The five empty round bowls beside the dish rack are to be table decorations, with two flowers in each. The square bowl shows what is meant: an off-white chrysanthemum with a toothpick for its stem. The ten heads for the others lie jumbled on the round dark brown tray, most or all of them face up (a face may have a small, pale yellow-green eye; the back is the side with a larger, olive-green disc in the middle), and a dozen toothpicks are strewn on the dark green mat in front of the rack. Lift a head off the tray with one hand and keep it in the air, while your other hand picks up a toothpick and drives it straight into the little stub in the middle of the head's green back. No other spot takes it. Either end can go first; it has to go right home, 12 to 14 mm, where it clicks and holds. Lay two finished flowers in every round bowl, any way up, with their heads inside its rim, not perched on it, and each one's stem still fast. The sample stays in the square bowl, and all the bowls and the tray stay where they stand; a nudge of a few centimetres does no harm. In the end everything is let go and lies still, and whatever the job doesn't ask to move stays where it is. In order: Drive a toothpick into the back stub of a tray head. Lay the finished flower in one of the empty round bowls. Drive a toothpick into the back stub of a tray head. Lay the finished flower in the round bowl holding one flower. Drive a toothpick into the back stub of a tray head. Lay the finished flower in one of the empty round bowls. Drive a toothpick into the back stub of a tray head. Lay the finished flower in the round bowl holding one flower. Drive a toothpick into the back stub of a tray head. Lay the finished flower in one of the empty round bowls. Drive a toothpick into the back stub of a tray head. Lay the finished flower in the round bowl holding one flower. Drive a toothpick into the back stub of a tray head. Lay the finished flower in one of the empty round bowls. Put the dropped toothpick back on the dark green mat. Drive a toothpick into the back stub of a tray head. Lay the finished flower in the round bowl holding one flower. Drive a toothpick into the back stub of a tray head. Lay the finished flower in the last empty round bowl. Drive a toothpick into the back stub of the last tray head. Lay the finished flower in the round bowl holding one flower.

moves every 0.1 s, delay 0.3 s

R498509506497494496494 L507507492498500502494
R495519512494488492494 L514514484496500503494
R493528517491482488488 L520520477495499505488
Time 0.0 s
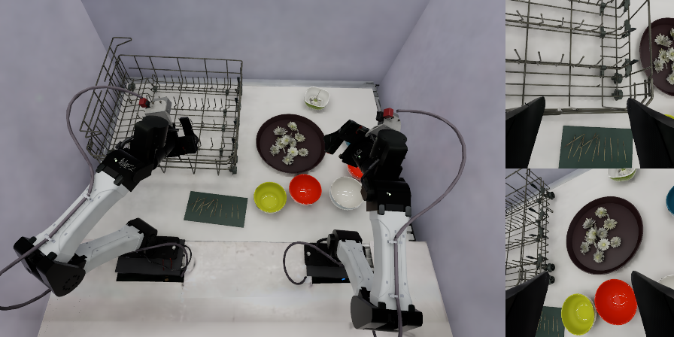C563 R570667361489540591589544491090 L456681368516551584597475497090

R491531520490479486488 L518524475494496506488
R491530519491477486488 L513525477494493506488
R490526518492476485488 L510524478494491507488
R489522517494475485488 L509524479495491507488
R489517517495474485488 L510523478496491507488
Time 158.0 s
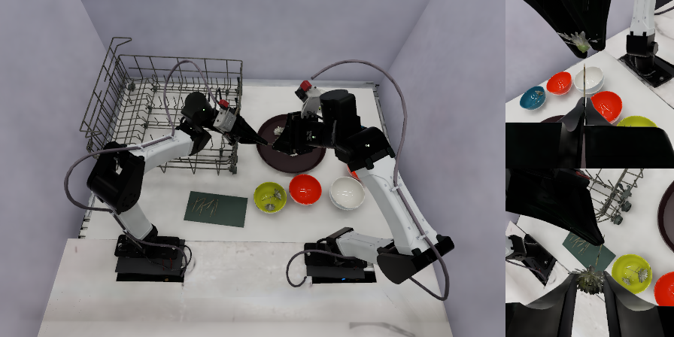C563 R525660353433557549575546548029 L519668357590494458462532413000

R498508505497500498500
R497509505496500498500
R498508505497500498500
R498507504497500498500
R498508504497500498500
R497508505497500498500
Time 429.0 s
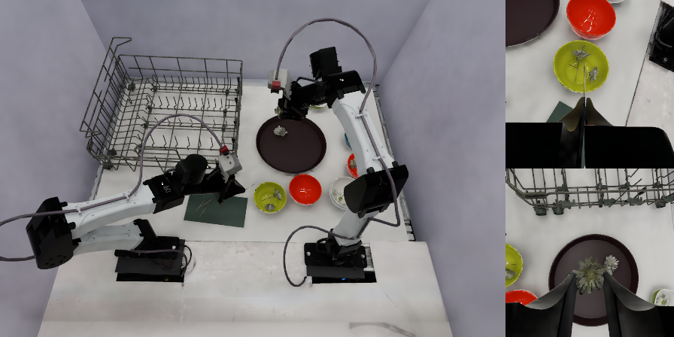C563 R528670387428565525514478596029 L505700337590536525534480408000

R503452451513503506500 L528431506517523476500
R504460461512503506500 L520439501517521479500
R505469463509503505500 L516444501518521480500
R506473464509503505500 L512448503518521481500
R505475466508503505500 L510453503517519483500
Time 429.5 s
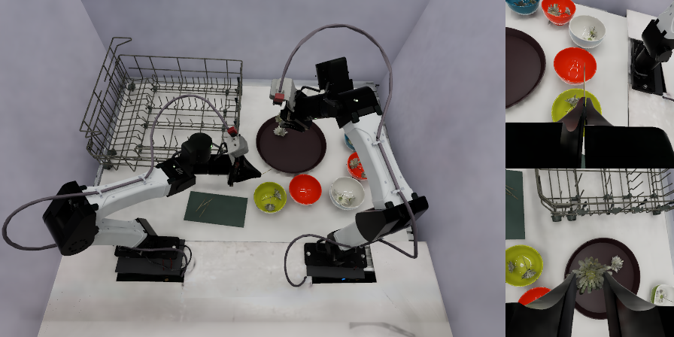C563 R528659371427561531516471594029 L516686344598516508511482402000

R507474461510503506500 L507456504519520484500
R508473461511503507500 L504458504521520485500
R508478467510503507500 L502462502520518486500
R504484476511503508500 L498468505521519487500
R499491485511503508500 L496473506523520488500
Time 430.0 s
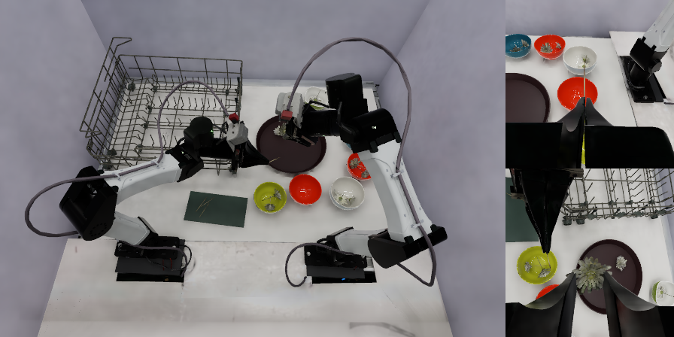C563 R529653356425557534518467593029 L521677349600502491491494401000

R496494494510502507500 L496476504520517490500
R493492504511503507500 L495479501518514492500
R492489512512503508500 L495481495515512493500
R491491514512503508500 L496481496514511494500
R493489513512502508500 L497484500512508495500
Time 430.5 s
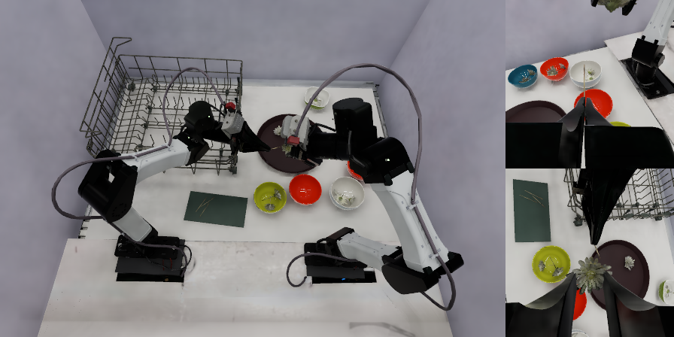C563 R530654345423553536519465592029 L521672356596495474474512404000

R493485511513502508500 L497486500511507496500
R494483509513501508500 L497486499510506496500
R494484509513501507500 L497487500509506496500
R494485509512502507500 L498488501508506496500
R495484508511502507500 L498488500507505496500
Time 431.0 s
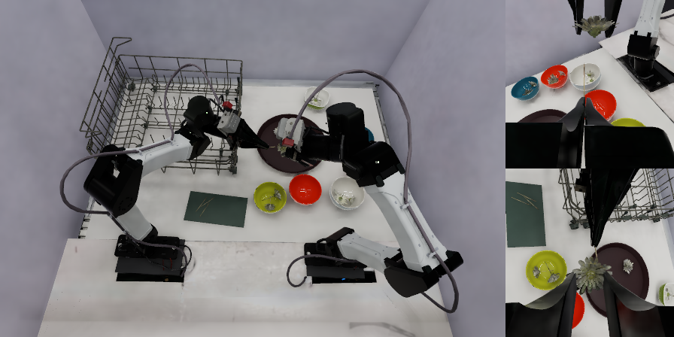C563 R528659348423551538521463591029 L520671357593494463466523409000

R496482506511502507500 L499487498506504497500
R498479505510502507500 L498486496504503498500
R499478504510501506500 L499486496503502498500
R499479503510501506500 L499487497503501498500
R499479503509501506500 L499487497
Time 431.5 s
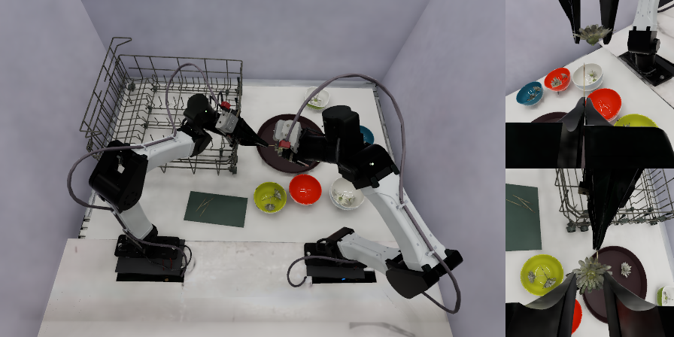C563 R526661350422549540521461590029 L519671358591494459463529412000

R500481503509501505500 L499488497
R499486503506501504500 L499490497
R499493503503500502500 L499492497
R498499503 L499494497
R499502502 L499494497
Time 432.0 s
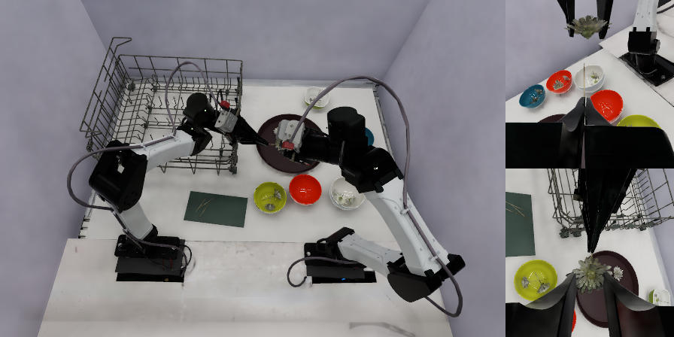C563 R526656350421543543524456587029 L519669358591494458462532413000

R499503501 L499495497
R500503501 L499497498
R500502500
hold
L501502500
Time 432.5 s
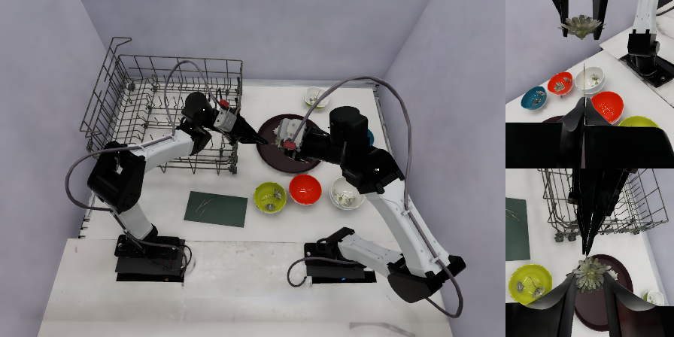C563 R526655351420541545525454585029 L519668358590494458462533414000

L501502500
L501502500
L500502501
R500501498 L500502501
R500501498 L500502501
L501502500
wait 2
L500502501
hold
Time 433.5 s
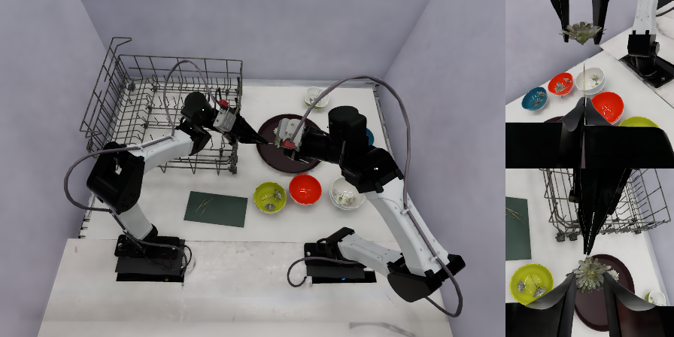C563 R526655351420541544524455586029 L519667357590494458462533414000

R500500499506496496500
R500500499510491491500
R500501499514487488500
R500500498516484486500
R499497498518483485500
R499495498520482485500
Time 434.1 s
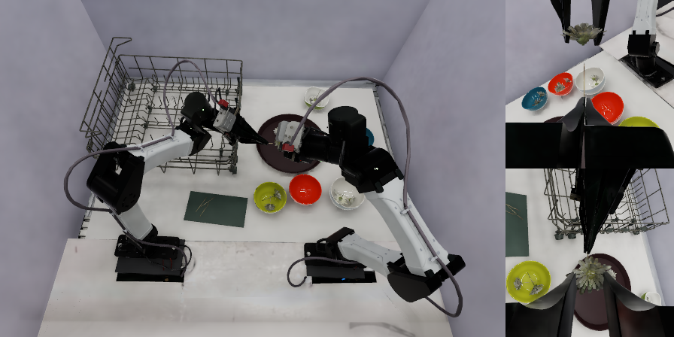C563 R526656351420543543519451585029 L519667357590494458462533414000

R499495498520482485500
R498497497519481485500
R498498497519481484500
R497498498519481484500
R497499498519481484500
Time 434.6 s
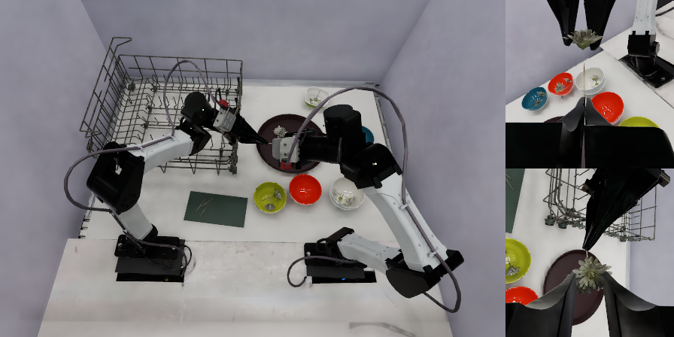C563 R526657351421549537496436577029 L519667357590494458462533414000

R498500499519482484500
R499501500519482484500
R499502501520483484500
R500500502515488488500
R501499502511493492500
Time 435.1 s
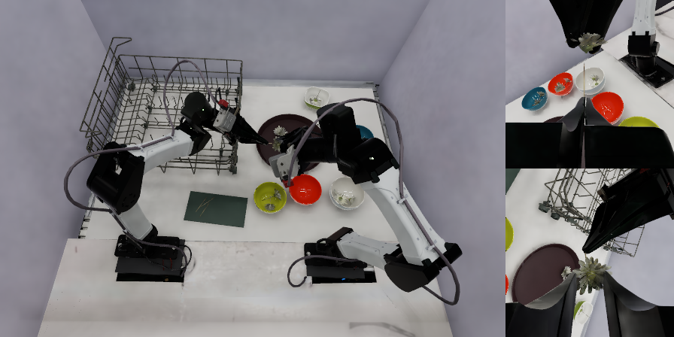C563 R524658350423557529466425556029 L519667357590494458462533414000

R502497502506497495500
R502496502504499497500
R502496502503500497500
R502496502503500498500
R501496502
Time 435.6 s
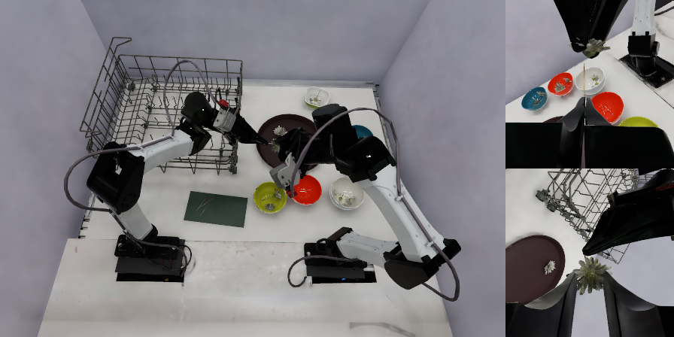C563 R524660350426562527451423541029 L519667357590494458462533414000

R501498501
hold
hold
hold
hold
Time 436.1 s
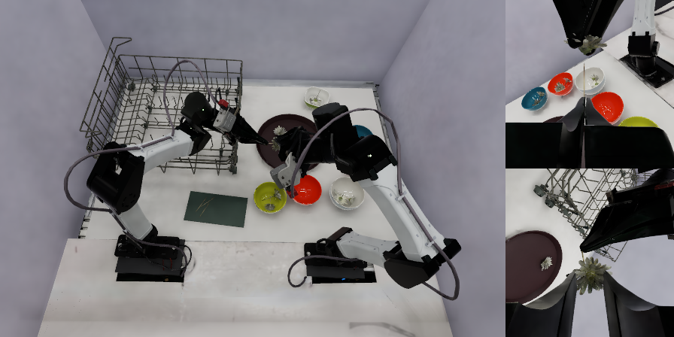C563 R524658350427562529449423539029 L519667357590494458462533414000

R501500500498498502500
R503501500497496503500
R503500499497496503500
R501500498497496503500
R497499495498496502500
R497498495498497502500
R498499497499498502500
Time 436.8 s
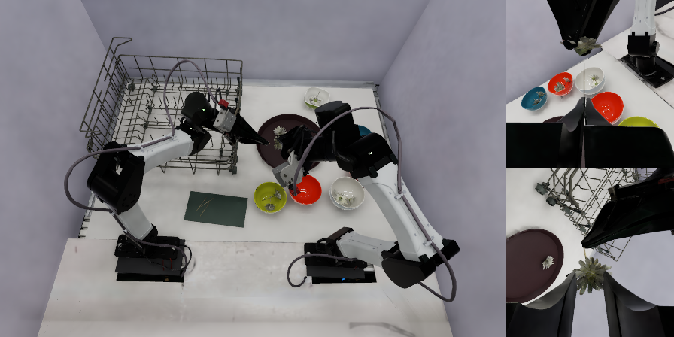C563 R526659351427563528449424539029 L519667357590494458462533413000

R498499497499498502500
R498499497
R499500498
hold
hold
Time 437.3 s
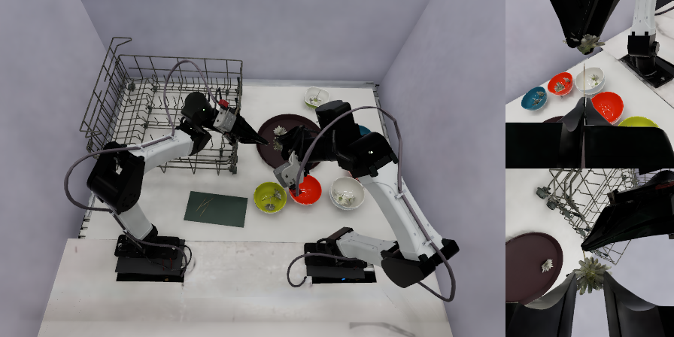C563 R525659350426562525449423539029 L519667357590494458462533413000

hold
hold
R501501501
R502501501499500500500
R502501501
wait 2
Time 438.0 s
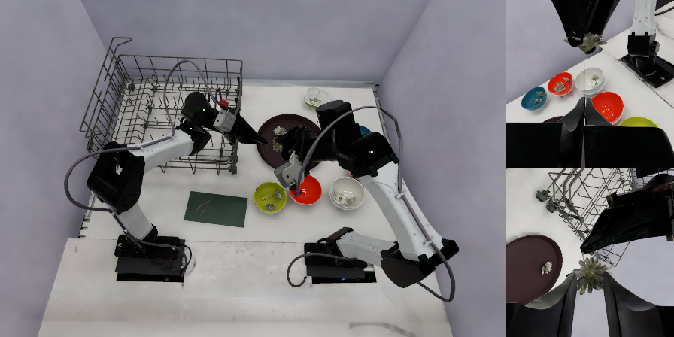C563 R525658350425561524449423539029 L519667357590494458462533413000

R499501499
hold
hold
R499503501
R498504503499500499500
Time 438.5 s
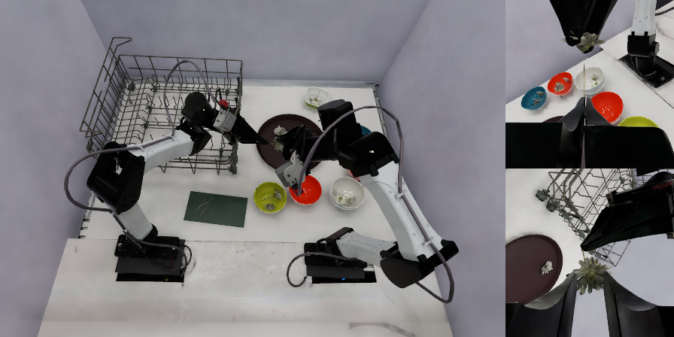C563 R525658350425561524450423539029 L519667357590494458462533413000

R497506504498500499500
R497507505
R497507505497500499500
R497507505
R497507505498500499500
R498506505
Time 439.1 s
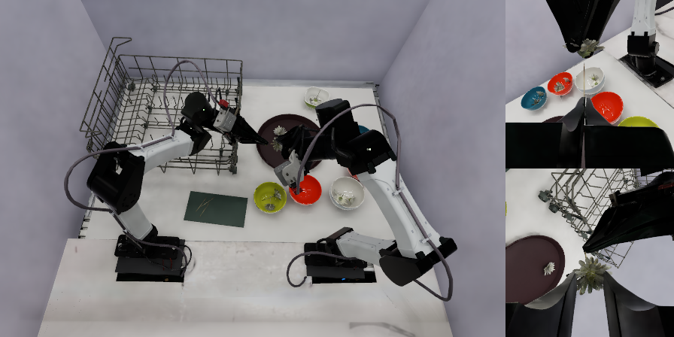C563 R525660351425563523449424540029 L519667357590494458462533413000

R497506505498500498500
R497507506
R497506505
R498503504
R499502503 L500497500
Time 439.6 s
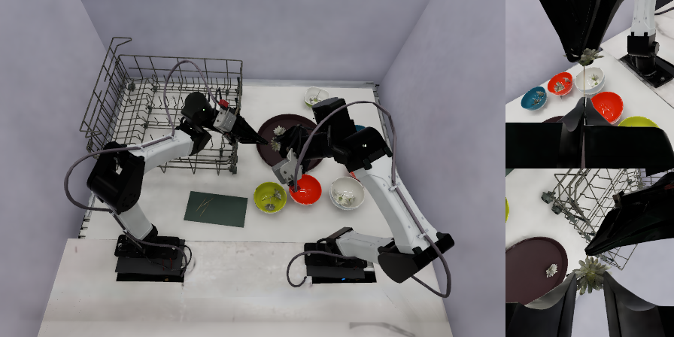C563 R524662352426564521448426542029 L519668357590494458462532413000

R499502503 L500497500
R499501503 L500497500
R499501503 L500497500
R499502503 L500497500
R499501503 L500497500
R500501503 L500497500
R500501503 L500497500
R501501502 L500497499
L500497499
R501501502 L500497499
L500497499
L500497499
L500497499
L500497499
L500497499
L500497499
L500497499
L500497499
L500497499
L500498499
L500497499
L500498499
R499503501499500499500 L500498499
R498504503 L500498499
R499504502 L500498499
R500502502 L500498499
L500498499
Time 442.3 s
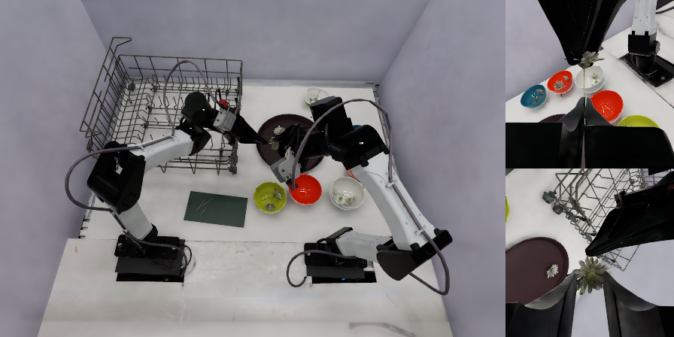C563 R524663353427565521447427543029 L518668358591494459462532413000

L500498499
L500498499
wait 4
R501500498 L500499498
R501501498 L500499498
R501499497 L500499498500501500514
R502498496 L500499498500501500513
R509496491497502502500 L498498494494496502511
R515492485494503505500 L495501494485490505500
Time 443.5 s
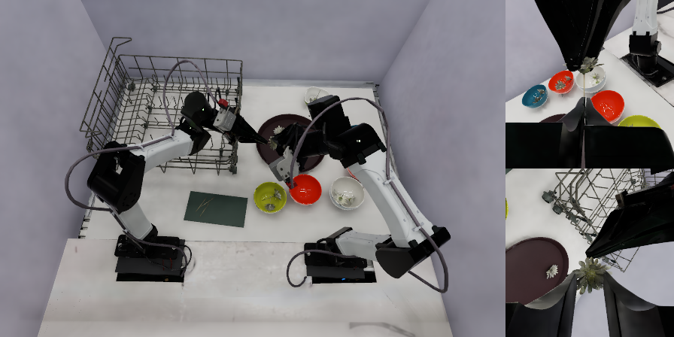C563 R523664354427565520447427543029 L518668359591494459463532413000

R520496481490506508500 L500509489477484508500
R521503478486507511500 L507519485471480510500
R518512476483507514500 L511532485468477513500
R515519476481507515500 L510541491467475516500
R513520479480507516500 L503549498468472518500
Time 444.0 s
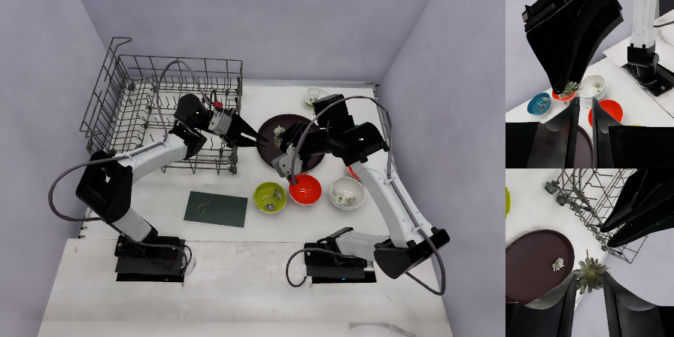C563 R527665356429566523448428547029 L517661353591491460466535413013

R510518481481507518500 L497554501469471520500
R508515483482508519500 L490563502471471522500
R507514484483508519500 L485568502473471523500
R506512484484507519500 L480573503475472524500
R505510485485507519500 L477576503477473525500
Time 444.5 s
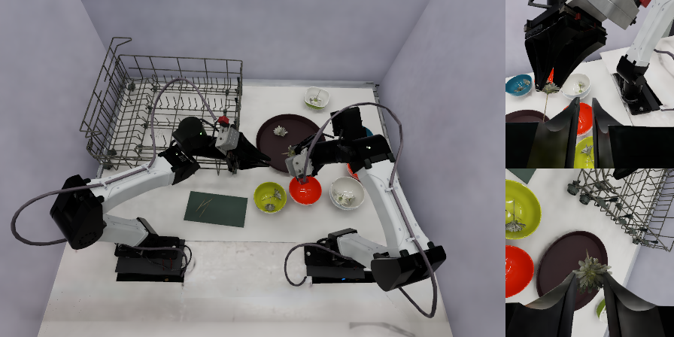C563 R538676354426564522466437569029 L519664339598492484484508402013

R501505485488504517500 L480568507482477522500
R499503485489504516500 L477568507484478521500
R499503486489504516500 L474570506486479522500
R500504486489504515500 L473568503487481521500
R501505487489504516500 L470567502488481521500
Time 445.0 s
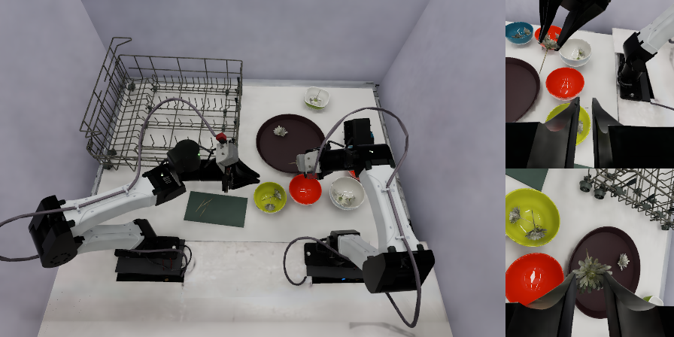C563 R544686353422559522484447583029 L514675335600507506507490401013

R501505487489504516500 L468567502489481522500
R500507487488504516500 L467568503490481522500
R501510486486505516500 L465570503489480523500
R501511486486506517500 L462571503488478524500
R500506486488505516500 L467564504489481521500
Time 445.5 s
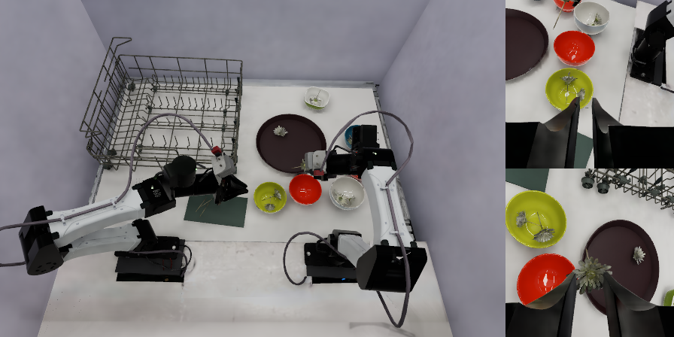C563 R549692353419553524498456590029 L505689332594524524528485405013

R501508487487505517500 L465563505487479522500
R501508487487506518500 L464563507486477523500
R504513487484508520500 L460566506484475524500
R505515487484510520500 L456568504484474525500
R503513489485510520500 L451566504486473526500
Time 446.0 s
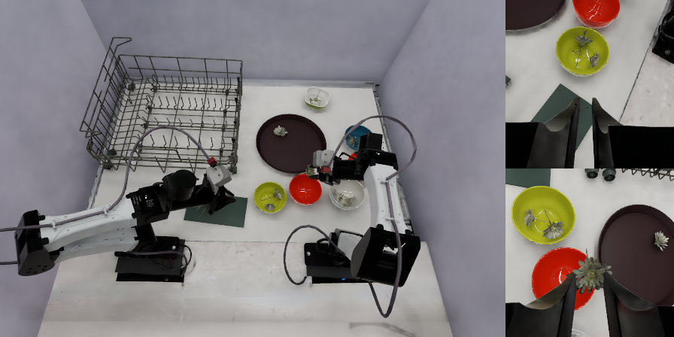C563 R554700352417550526511470595029 L496702331584540537546484413013

R502514491487509519500 L447563504488472526500
R497514493490507517500 L446559504490473525500
R494514495493506515500 L446555505492474524500
R492510497497505513500 L450549504494477522500
R492506501500504510500 L458544503496481519500
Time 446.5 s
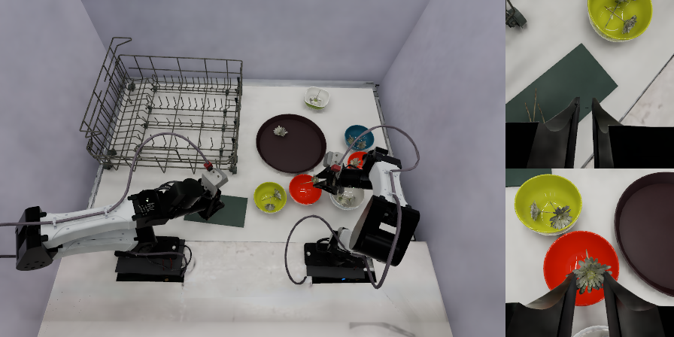C563 R560713350415545527526492596029 L485714331564560548568484429013

R492503503502504509500 L464542503497485517500
R491500503502504509500 L469540503497488516500
R490498502501503509500 L471538503498490515500
R490496502500503510500 L474534502498491513500
R490495501500503510500 L475532502498492512500
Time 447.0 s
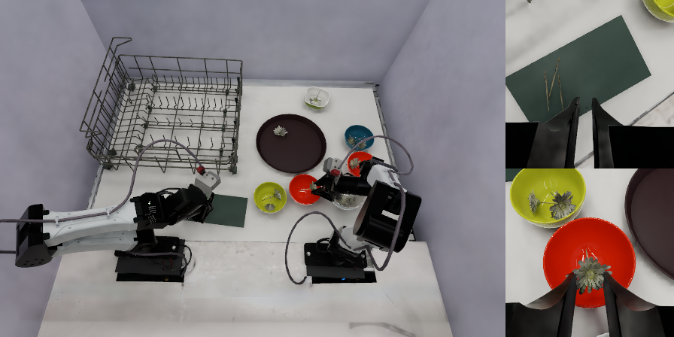C563 R560722349414543527529499596029 L476722331548569555581490442013

R489495500500502510500 L477530502498492512500
R489495499500502510500 L478529502499492511500
R489493499500502510500 L479528502499493511500
R489490498499502510500 L480525502499494510500
R489488498499502509500 L482521503499494509500
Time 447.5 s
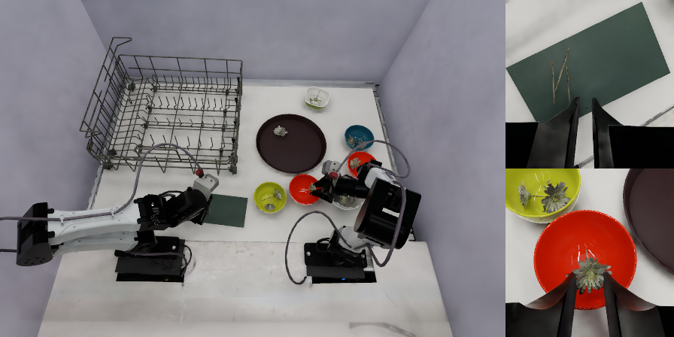C563 R561726350414542529531497595029 L473728331541572556584494447013

R489488498499501509500 L483519503500494508500
R489488497499501509500 L483519503500494508500
R490488496499501508500 L483519503500495509500
R491488496498501508500 L483519503500495509500
R493489497499501507500 L485516503499496508500
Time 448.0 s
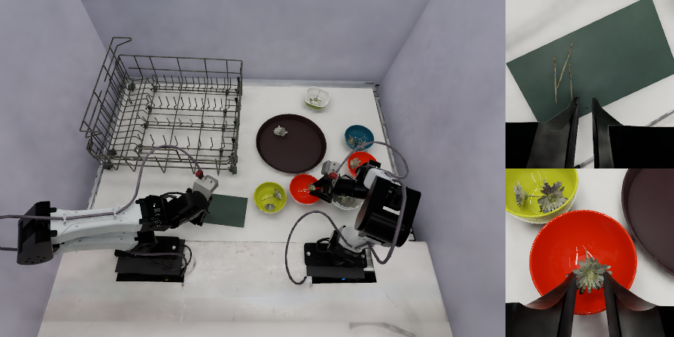C563 R560727351414541530532497595029 L472730331539573556585495448013

R495490498499501505500 L490511502500497505500
R497493499 L495505502
R499496500 L498500502
L500499501
hold
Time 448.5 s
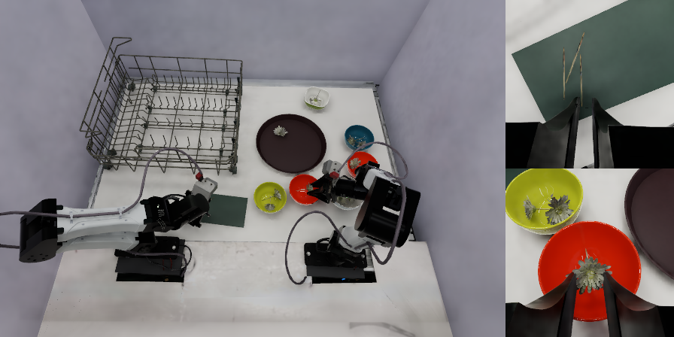C563 R558725350412536530533501595029 L468735331531576557587501451013

hold
hold
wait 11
R501501501501500499517
R501501501501500499517
R501501501501500499514
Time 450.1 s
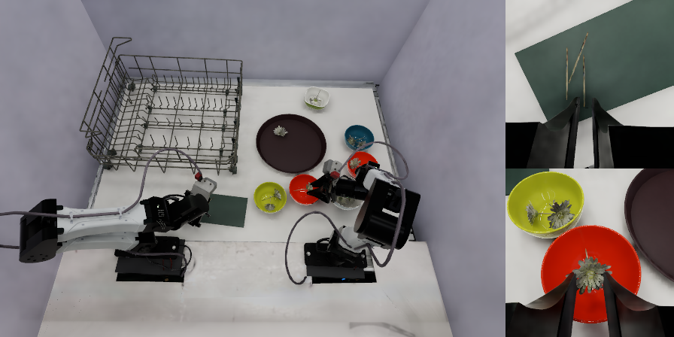C563 R558724349411534531533501594029 L468735331531576558587502451013

hold
hold
hold
hold
R503483500498499499500
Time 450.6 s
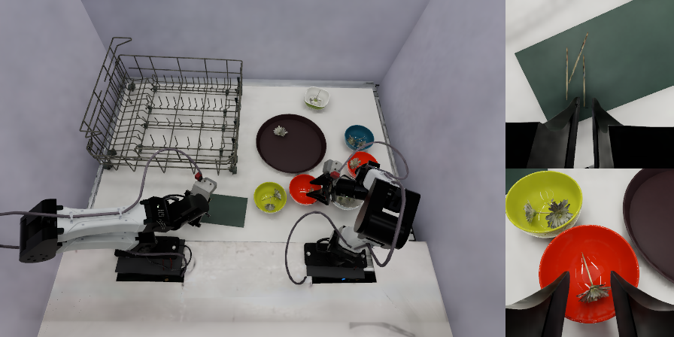C563 R558724350411535531533500594045 L468735331531576558587502451013

R507465500496499498500
R509463506492498495519
R510468509489498492519
R508488510481498489514
R507502513476498487500
R507510519473500484500
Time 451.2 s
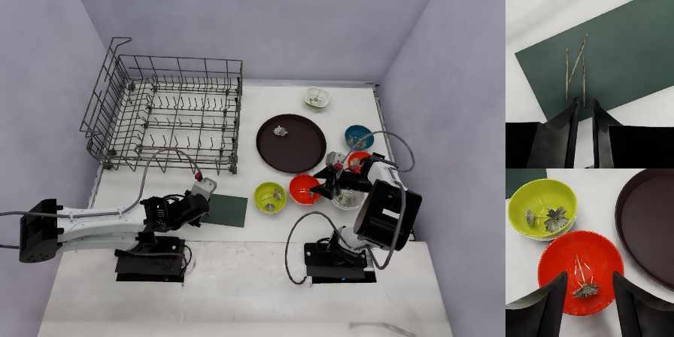C563 R560717353412538529532500595057 L468735331531576558587502451013

R509513524474503482500
R509512530477507480500
R510512537479509478500
R508512542482512478500
R506512546485515477500
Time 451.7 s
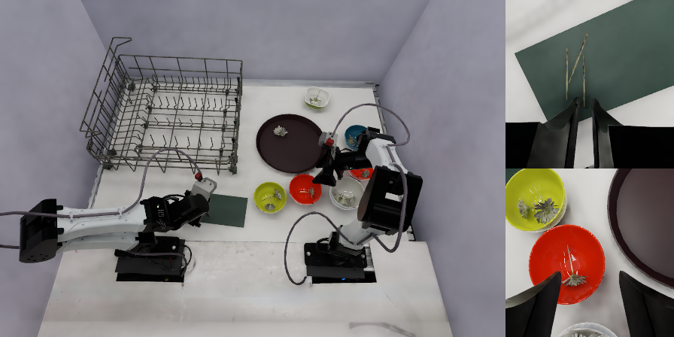C563 R562716361420558514529518594064 L468735331531576558587502451013

R505509533490513483500
R503506535492515483500
R501505538494516483500
R500504538496514485500
R494505541498515486500
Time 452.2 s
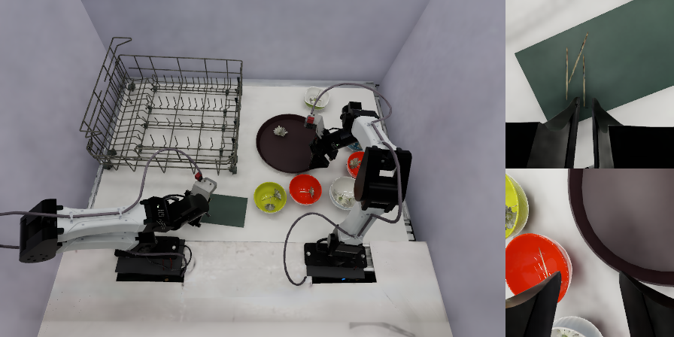C563 R562720375437577507544528586064 L468735331531576558587502451013

R494505541499518486500
R494503541500517487500
R489501544503518487500
R487501545504519488500
R488500543504519489500
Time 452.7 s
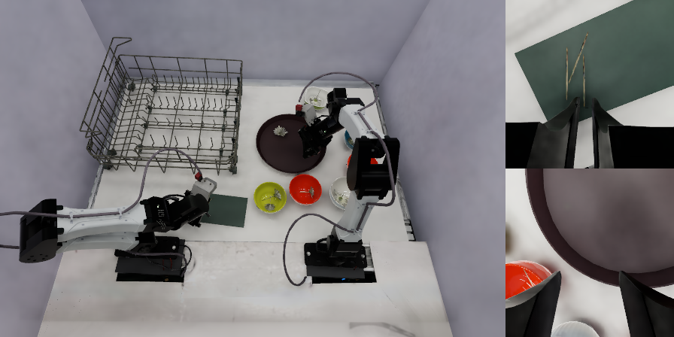C563 R559722387452587510560525576064 L468735331531576558587502451013

R484500545506520490500
R482500545507521491500
R482499542508520492500
R479499542509520493500
R480499540509520494500
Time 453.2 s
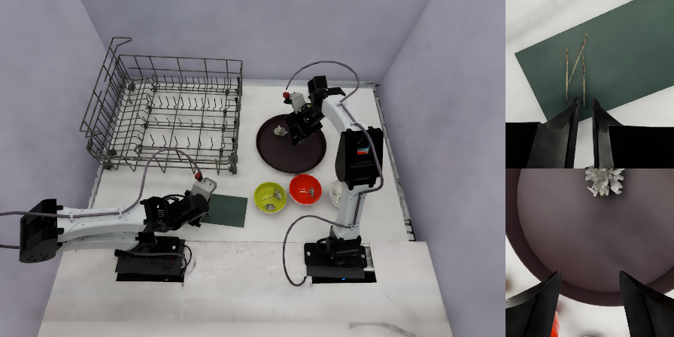C563 R551724400466592518576515563064 L468735331531576558587502451013

R482499538510519495500
R487498532509516496500
R492501527507513497500
R495503524505510497500
R497505523505508497500
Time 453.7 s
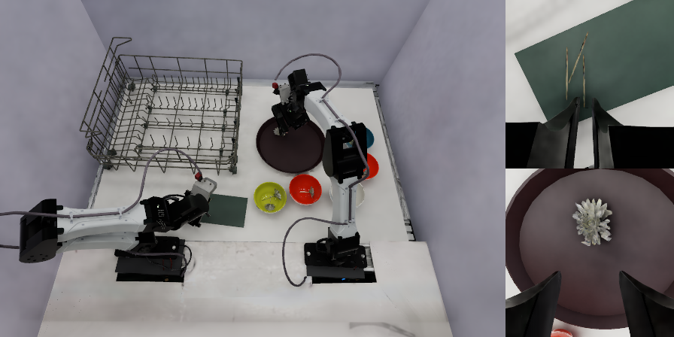C563 R542726411478593528587506548064 L468735331531576558587502451013

R497506519504507497500
R497505516503505497500
R496502516504505497500
R497501515504504497500
R498502513503504497500
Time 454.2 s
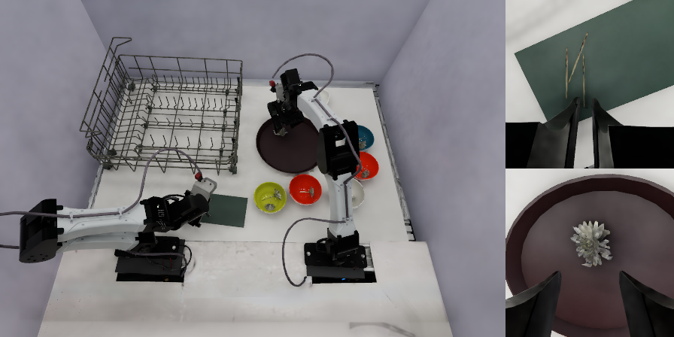C563 R539729415483594530592504540064 L468735331531576558587501451013

R499501512502503497500
R501500510502503498500
R502499508502502498500
R503497506503502498500
R503497507503502498500
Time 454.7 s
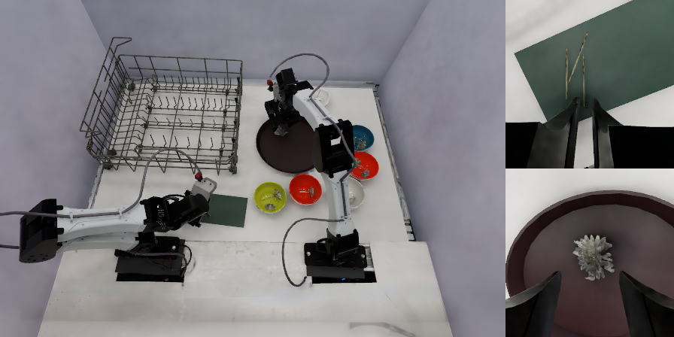C563 R537731418485594531593503537064 L468735331531576558587501451013

R503497507503501498500
R502497507503501499500
R501497506503501499500
R500498505
R499499504
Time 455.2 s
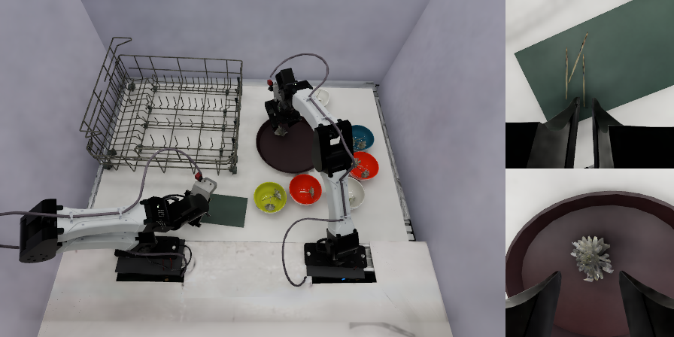C563 R538731418487594531593501536064 L468735331531576558587501451013

R499499503
R498499503
R498499501
hold
hold
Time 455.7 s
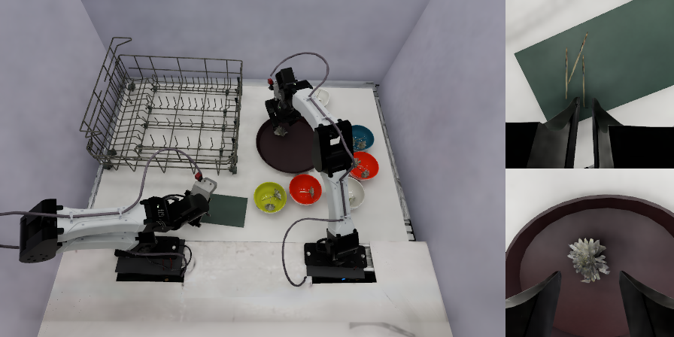C563 R538731419488594533594500535064 L468735331531576558587501451013

hold
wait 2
R501506499 L502504507
R500512499499499500500 L505507514
R500513498 L505507514
R501519496496500499500 L505509511
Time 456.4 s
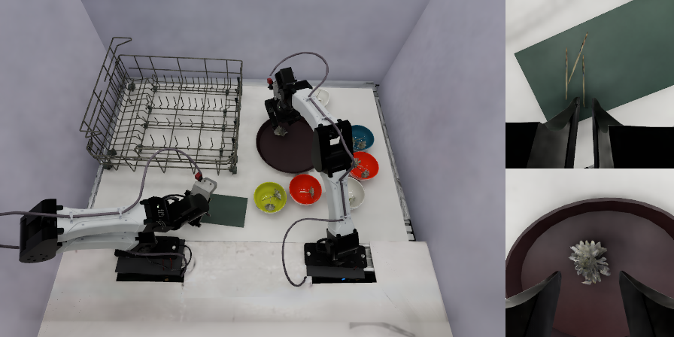C563 R538730420488593534594500535064 L468735331531576558587501451013

R502524493494499498500 L505509507500504501500
R502525493493499498500 L504508506501503501500
R501523494494499498500 L501510503500503502500
R501517495495499498500 L499511500500503503500
R500512496496499499500 L497511499500503502500
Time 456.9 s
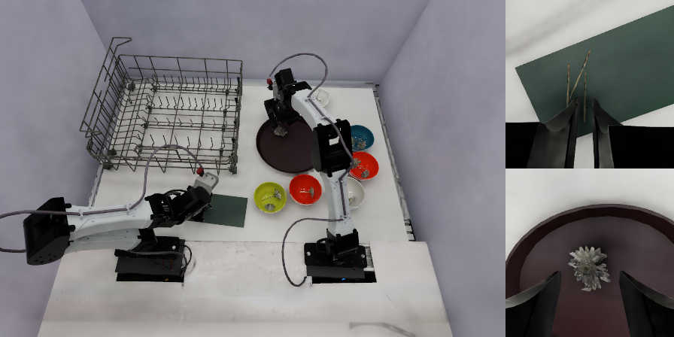C563 R537733420488593534594500535064 L470736336531575558589499454013

R500508497496500499500 L496512498500502503500
R501509496496500499500 L494514498499502504500
R501510496496500499500 L492516497499502505500
R502510494496499499500 L491516496499502505500
R502507494497499499500 L491514496499502504500
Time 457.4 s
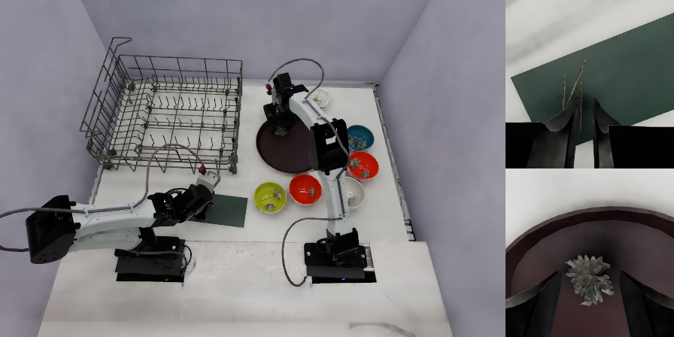C563 R537739420489595530594500535064 L472736338533574559588498453013

R501505494497499499500 L491513496499502504500
R501504495 L491513496499502504500
R501504495 L491512496499502505500
R502504495 L492511496499502504500
R501503495 L496506498499501503500
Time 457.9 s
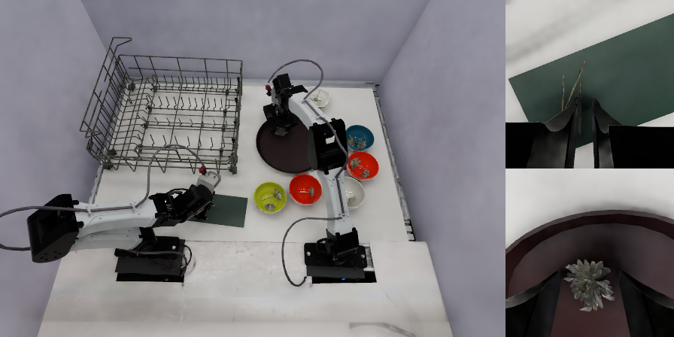C563 R537740420489595529594500535064 L472737338533574559588498453013

R501502496 L498503499
R501501497 L498502499
R500501498 L498502498
L498502498
L498502498
